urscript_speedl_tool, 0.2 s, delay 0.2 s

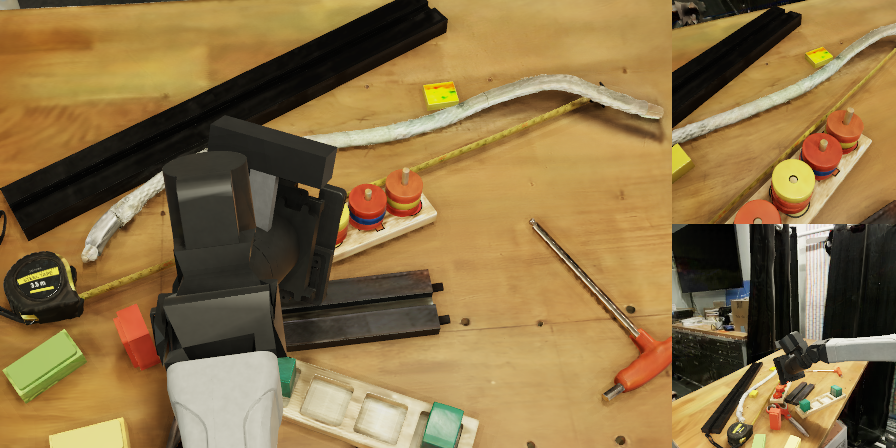R -34 703 410, 32 55 77, 93 -4 -36, 48. Camera 777, 0 85 53, 100 0 0

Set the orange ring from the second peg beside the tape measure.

speedl(in_tool([0.039, -0.065, 0.038, 0.09, 0.13, 0.10]), a=5)
rq_move(87)
